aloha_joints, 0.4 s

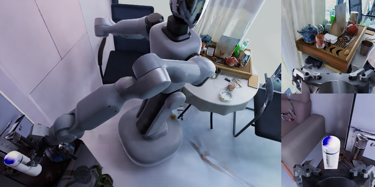R joints 0 -81 -161 64 -157 -9 9, -813 -154 337, -72 24 -65, 32 95 -1, 100. L joints 133 -52 -69 -137 -46 16 10, 306 310 179, 80 -25 -55, -28 -96 2, 101. Camera -483 -580 1111, 26 52 -81, 90 -44 0
[2.316, -0.910, -1.209, -2.391, -0.809, 0.274, 0.170, 1.00, -0.008, -1.419, -2.813, 1.125, -2.737, -0.162, 0.162, 0.99]

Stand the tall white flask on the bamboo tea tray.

[2.316, -0.910, -1.209, -2.391, -0.809, 0.274, 0.170, 1.00, 0.006, -1.432, -2.830, 1.120, -2.779, -0.126, 0.097, 1.00]
